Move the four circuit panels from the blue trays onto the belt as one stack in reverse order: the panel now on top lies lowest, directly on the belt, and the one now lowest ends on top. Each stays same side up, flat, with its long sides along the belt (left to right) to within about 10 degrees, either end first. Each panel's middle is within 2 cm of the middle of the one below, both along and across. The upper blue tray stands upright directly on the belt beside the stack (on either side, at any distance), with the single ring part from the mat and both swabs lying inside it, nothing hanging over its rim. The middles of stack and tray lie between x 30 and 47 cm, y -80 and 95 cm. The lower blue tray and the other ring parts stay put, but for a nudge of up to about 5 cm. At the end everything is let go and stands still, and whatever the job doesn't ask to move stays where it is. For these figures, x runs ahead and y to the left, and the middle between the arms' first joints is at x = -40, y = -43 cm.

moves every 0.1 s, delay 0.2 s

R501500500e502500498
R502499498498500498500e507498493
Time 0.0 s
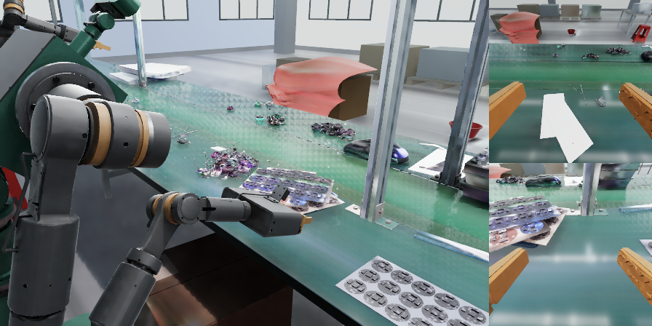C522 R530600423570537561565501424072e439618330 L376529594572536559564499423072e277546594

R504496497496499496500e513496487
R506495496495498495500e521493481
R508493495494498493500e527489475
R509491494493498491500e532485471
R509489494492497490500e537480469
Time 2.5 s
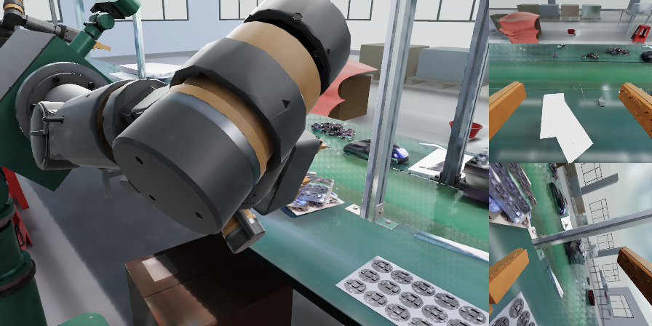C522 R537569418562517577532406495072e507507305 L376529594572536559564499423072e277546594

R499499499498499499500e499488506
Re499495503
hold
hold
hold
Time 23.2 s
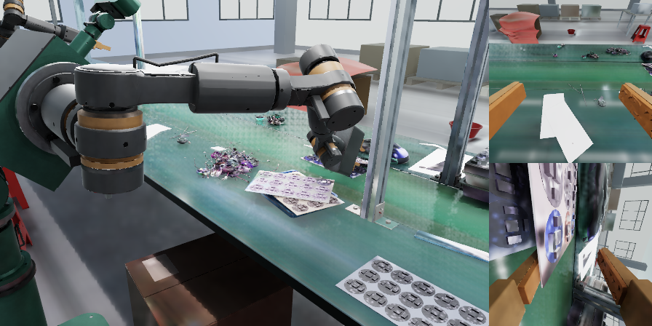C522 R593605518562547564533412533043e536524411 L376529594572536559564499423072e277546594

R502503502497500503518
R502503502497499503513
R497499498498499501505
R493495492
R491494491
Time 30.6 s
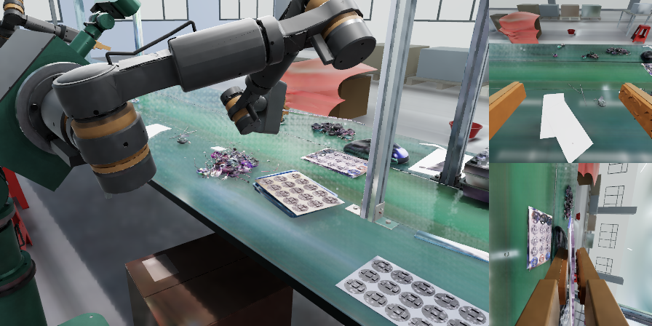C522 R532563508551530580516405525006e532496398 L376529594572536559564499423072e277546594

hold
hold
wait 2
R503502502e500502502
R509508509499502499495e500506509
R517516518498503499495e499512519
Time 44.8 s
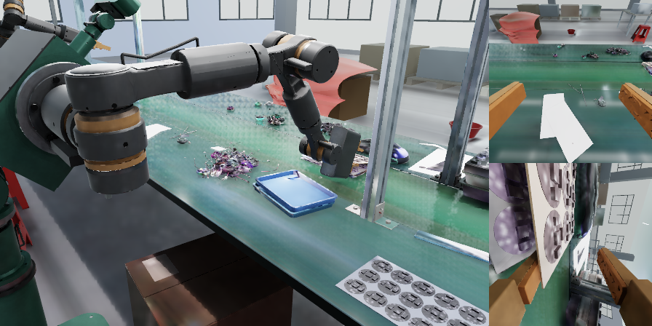C522 R592604517568537564527407525042e522517428 L376529594572536559564499423072e277546594

R503498502497500503519
R503498502497500503513
R497496497498500502505
R492494493
R491495492
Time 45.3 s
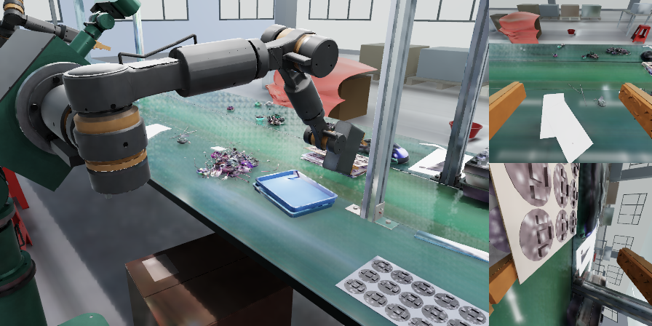C522 R593603518566544561532410530072e521513427 L376529594572536559564499423072e277546594

R491495491
R490496491
R491496491
R492496492
R486484486501501501500
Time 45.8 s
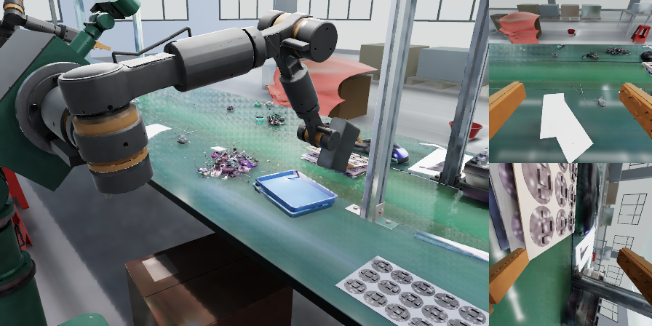C522 R588600514566544561532410530072e519506425 L376529594572536559564499423072e277546594

R480472479503503503500
R480471476506507506500
R481475474508510508500
R481476475509510508500
R480477475509510508500
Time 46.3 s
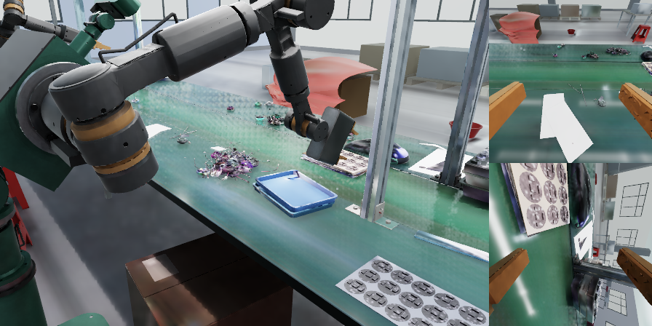C522 R579590503568544559540411521072e516493420 L376529594572536559564499423072e277546594

R481477475509510509500
R481476475509510509500
R481476475508510509500
R480477475509510509500
R489486486505505504500
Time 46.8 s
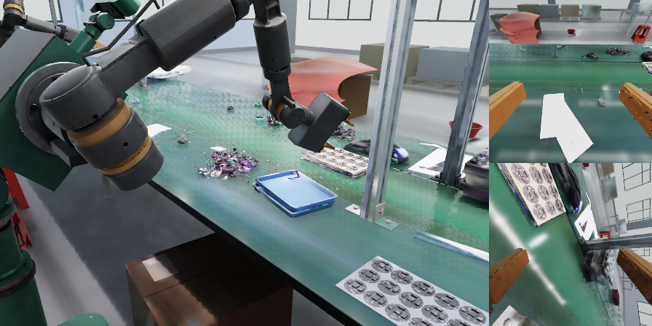C522 R569577489571547552557418496072e511479409 L376529594572536559564499423072e277546594

R498497497
hold
hold
R497505499502501502500e504503499
R490518495506504507500e515511497
R481534489510509514500e529522494
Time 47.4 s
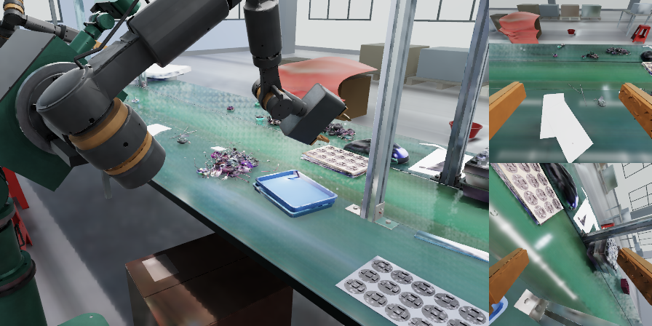C522 R565572484572547551561422486072e510475404 L376529594572536559564499423072e277546594

R473545483514513519500e538533491
R468548477518517522500e544543487
R468545470519521524500e545549481
R471538466518524524500e541552477
R475532463517525522500e535552475
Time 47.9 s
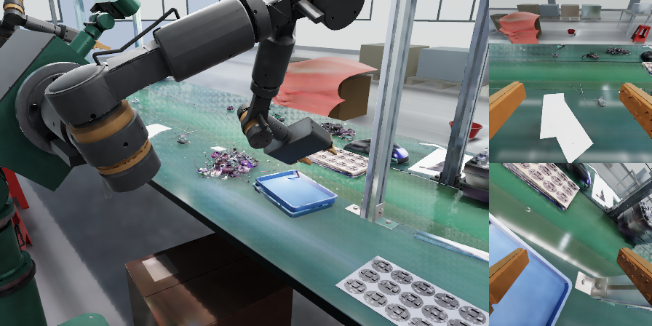C522 R552592476568556548573452452072e526490399 L376529594572536559564499423072e277546594

R482523464516525518500e528549474
R488516466513522514500e521541476
R492510473509517510500e513530480
R497505483505510506500e507517487
R499503494502503502500e503506494
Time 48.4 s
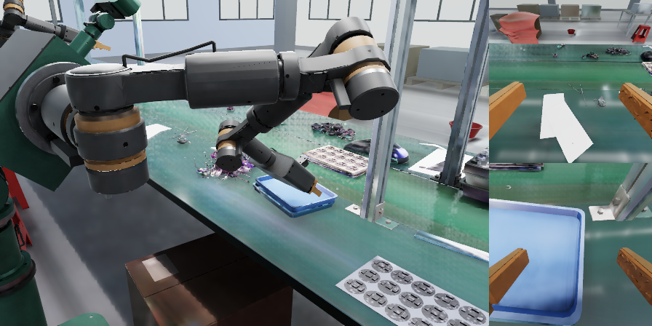C522 R543604459566565537554493416072e542513387 L376529594572536559564499423072e277546594

hold
hold
hold
hold
R499506500500500500460
R499512500500501500460
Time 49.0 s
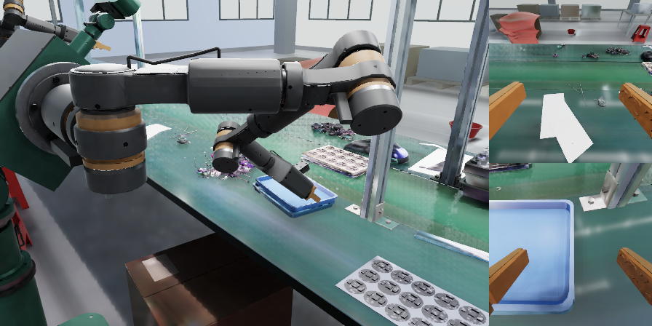C522 R542605454566567535547500412072e544518384 L376529594572536559564499423072e277546594

R500514500500501500468
R500514500500500500479
R500514500499500500491
R499508500500500500466
R499502500500500500468
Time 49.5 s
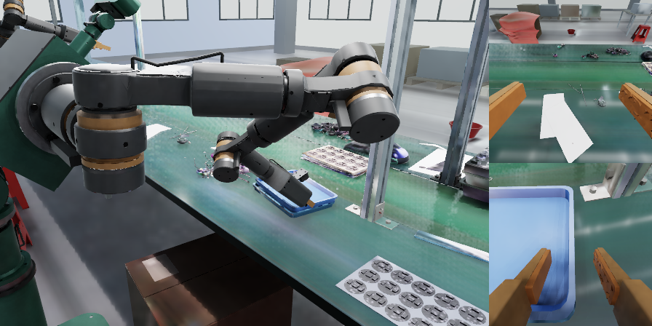C522 R542610454566567534546500411034e544522386 L376529594572536559564499423072e277546594

R500500500500500500478
R500500500500500500489
R501500500500500500495
R500500501500500500495
R500500500500500500495
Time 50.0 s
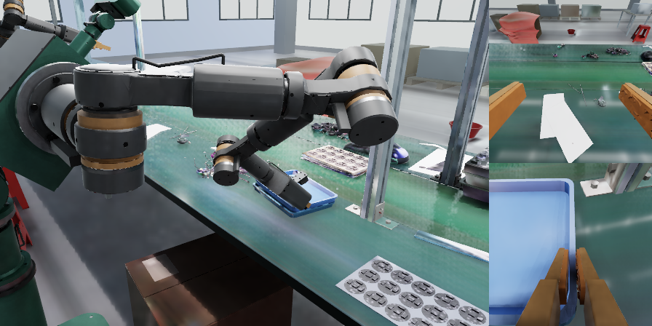C522 R542612454566567534546500411005e544522388 L376529594572536559564499423072e277546594

R499479508
R497460516500499500495
R494460533501497500495
R493467543
R492470547501497500495
R492470546500497500495
R492470546500497500495
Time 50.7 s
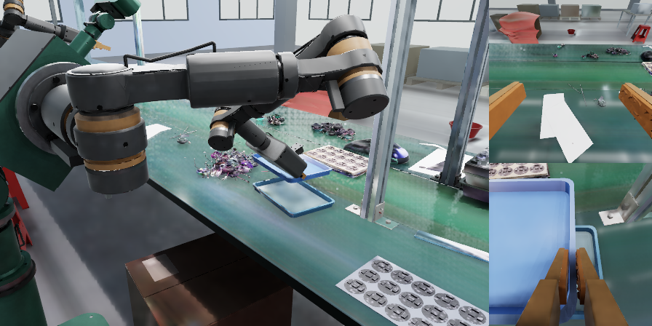C522 R539596469565567535548499412005e540512393 L376529594572536559564499423072e277546594

R491470547501497500495
R491470546501497499495
R491470545
R495483526
R498495507e494492503
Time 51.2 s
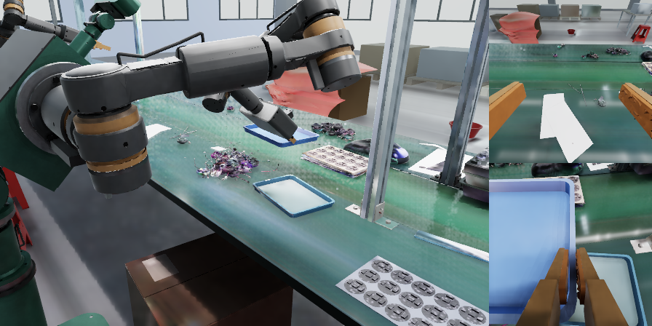C522 R535580493563567538553499415005e533504406 L376529594572536559564499423072e277546594

Re497493499
hold
hold
hold
hold
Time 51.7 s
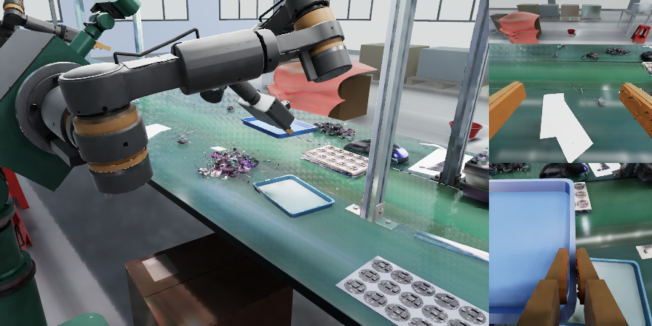C522 R534578497563567539553499415005e529502410 L376529594572536559564499423072e277546594

hold
R500501504500499500495e501502501
R501504513e499506507
R502508524500498500495e496510515
R501512534500497499495e494515523
R501516542500498499495e491521530
R499518549500497499495e488526534
R495521553500496499495e484529536
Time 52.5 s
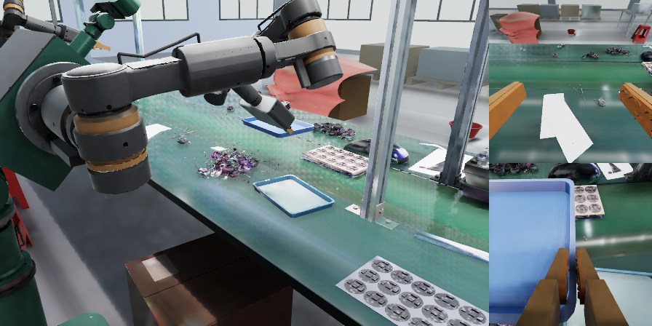C522 R535580507563566541556499417005e528505416 L376529594572536559564499423072e277546594

R492523553500497500495e480531536
R490523553501497500495e477533536
R488524552501497500495e474533534
R487524547500497501495e471533532
R485523542e470531528
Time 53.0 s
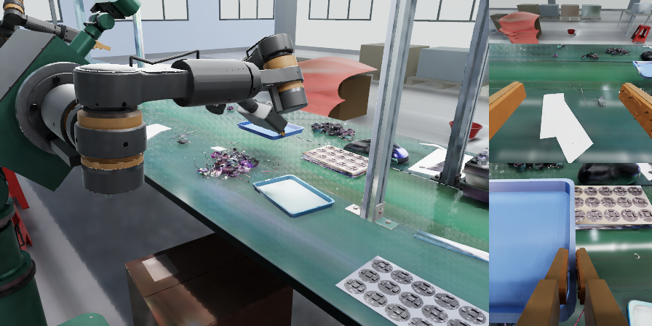C522 R532592538561565546561499421006e517523436 L376529594572536559564499423072e277546594

R485522534500499501495e470528525
R487520528500498501495e472524520
R487519522e474521516
R490515517499500501495e477516513
R491511511e482512509
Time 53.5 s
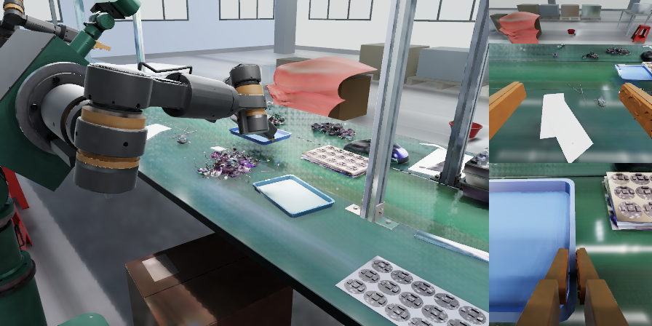C522 R525604558558566548564500423006e503537449 L376529594572536559564499423072e277546594

R494506506e490506505
R498503502e497502501
hold
hold
hold
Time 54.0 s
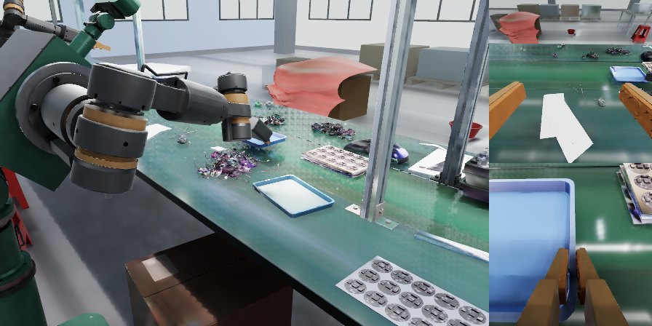C522 R522607562557567548564500423006e495542453 L376529594572536559564499423072e277546594

hold
R500506500
R500512500
R500514500
R499514500e492496503
R500514500e491494504
R501508500
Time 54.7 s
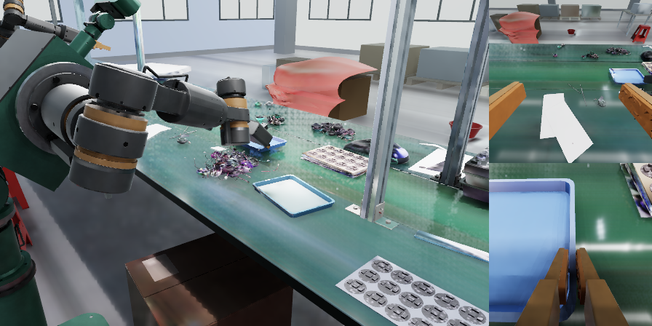C522 R522613562557567547564500423006e495545454 L376529594572536559564499423072e277546594

R501503500500500500519
R500500500500500500519
R500499500500500500512
hold
hold
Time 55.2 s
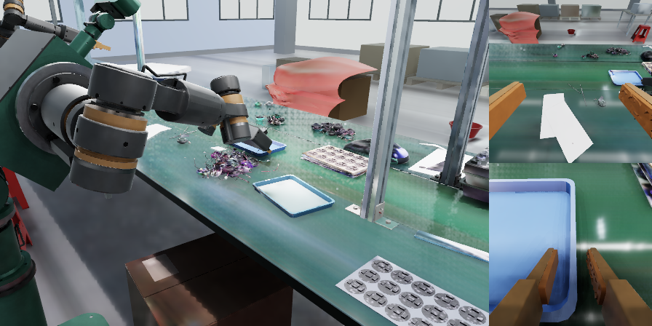C522 R522616562557567548564500423023e493543454 L376529594572536559564499423072e277546594

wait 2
R495480494
R490459488
R492458477501499499540
R499465466501500499540e526448479
R501468461500499499538e522447476
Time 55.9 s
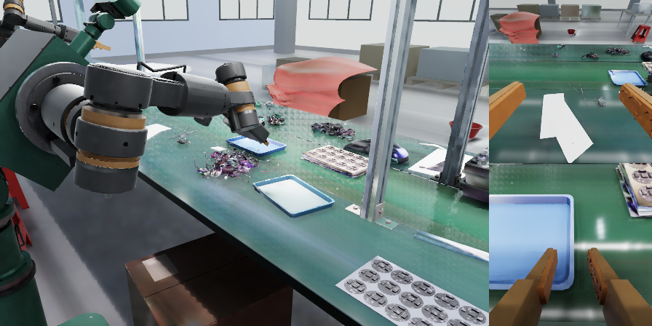C522 R519605558557567548564500424028e497534452 L376529594572536559564499423072e277546594

R504467459501499497527
R504469459501500498515
R503471459
R503470459501500499500
R502470458502500498500
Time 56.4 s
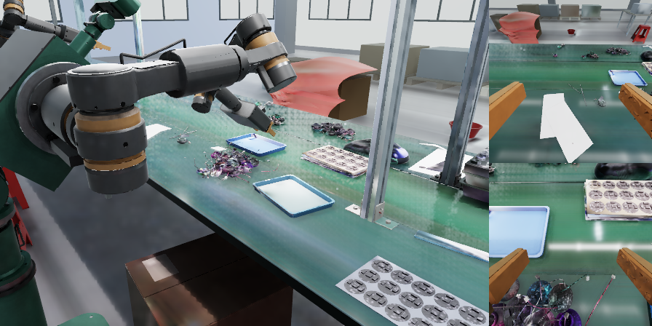C522 R519589536558565549565499424071e510510438 L376529594572536559564499423072e277546594

R500471458
R502470458
R503470458501500499500
R502471459502500498500
R500484477
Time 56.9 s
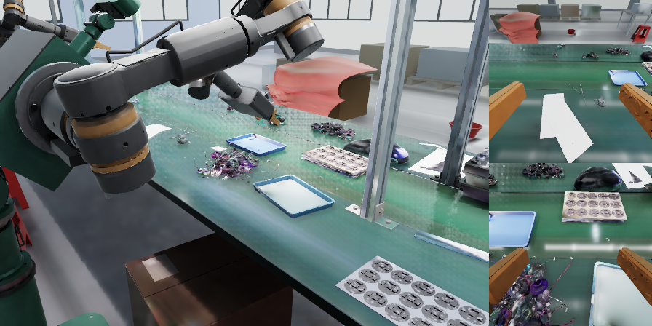C522 R520573514560563550565499424071e517494422 L376529594572536559564499423072e277546594

R501496495
hold
hold
L500500501e500498500
L502500503498500502500e500494501
L504500507496500505500e501487502
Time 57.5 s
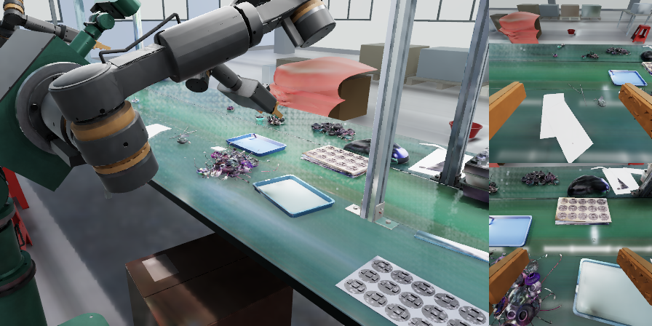C522 R521567505561561551564500424071e519488413 L376529594572536559564499423072e277545594

L506500510494500506500e502482502
L508501513492500508500e504479503
L511502516491500510500e507474504
L515504519490500510500e511471505
L519508522488500512500e517470507
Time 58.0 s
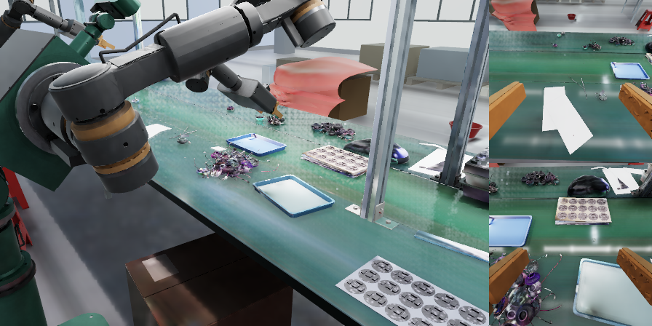C522 R521567505561561551564500424071e519488413 L379528600567550555564497424072e279537595

L523510525487499513500e524467509
L529515525487499513500e530468510
L532519527487499513500e536471511
L535527527487499514500e543475512
L538533526487498514500e549479512
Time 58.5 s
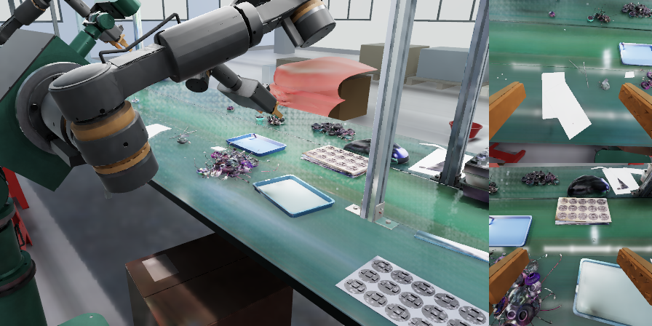C522 R521567505561561551564500424071e519488413 L390532611554572543566495425072e288521599

L540539525488498514500e554485511
L541546523489498513500e558493511
L541551519489498512500e560501509
L540556516490498512500e562507507
L539561513491498512500e562514504
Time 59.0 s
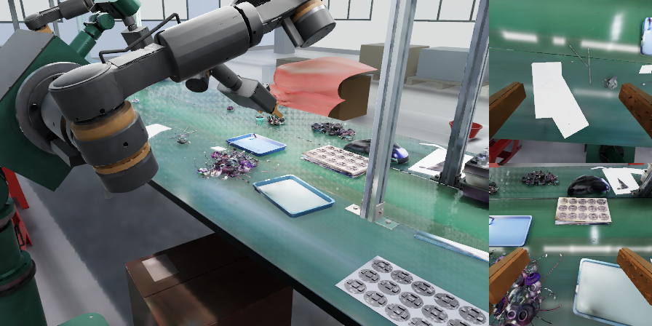C522 R521567505561561551564500424071e519488413 L412552627531592523570494429072e317512605

L536562507492499511500e560520501
L532562503493499509500e554525498
L529562499493499508500e550528495
L524559496494499507500e545530493
L521555494496500506500e539530491
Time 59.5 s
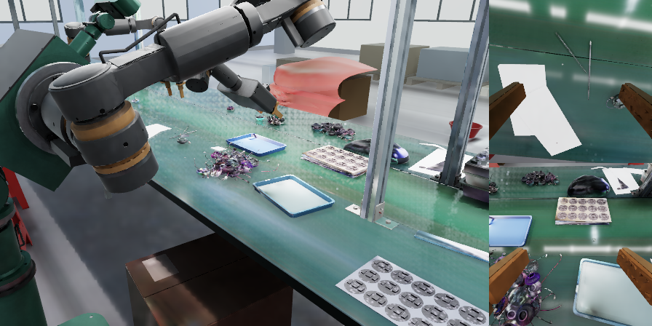C522 R521567505561561551564500424071e519488413 L431583633512599509574497432072e348520606

L517549492496500505500e534528490
L513543491497500505500e528525490
L510534492498500504500e521521491
L508525492e515516493
L504515495e507509497
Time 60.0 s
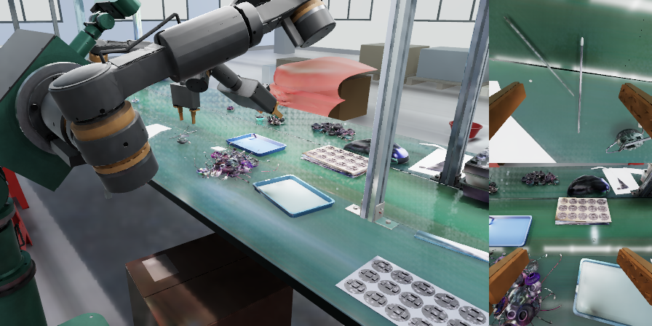C522 R521567505561561551564500424071e519488413 L440607630502600502574500433072e366533602

L501506498e503504498
L500502500
hold
hold
hold
